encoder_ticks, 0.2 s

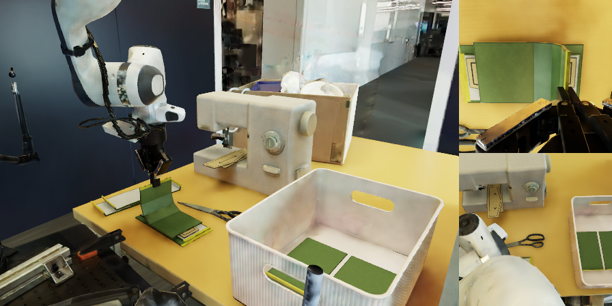R joints -13 24 34 -130 -26 147 35, 488 201 110, -1 -2 -100, -10 100 -1, 3. Camera 73 -566 493, 63 70 -33, 75 -66 0
1903,2318,2430,567,1756,3717,2446,3

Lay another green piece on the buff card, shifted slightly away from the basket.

1930,2357,2408,584,1728,3745,2475,0
